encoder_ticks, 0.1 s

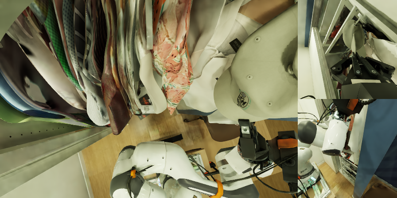R joints 45 77 -112 -155 -154 49 158, 387 -198 685, 69 40 60, 70 -58 -41, 7. Camera 471 19 1017, 9 -2 -100, -27 -96 0
2560,2926,777,280,300,2606,3851,7

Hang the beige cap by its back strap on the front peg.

2544,2890,801,294,319,2565,3857,0
